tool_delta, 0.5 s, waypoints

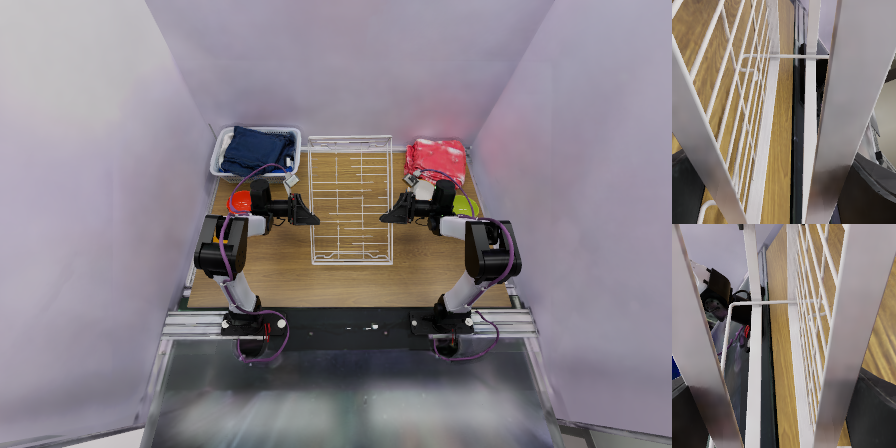R 166 783 473, -100 3 9, 8 83 56, 66. L -57 793 469, 100 4 3, 5 -82 -57, 66. Camera 952, 1 87 49, 100 -1 0

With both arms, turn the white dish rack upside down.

R527489513506499437494 L533516489501503563493
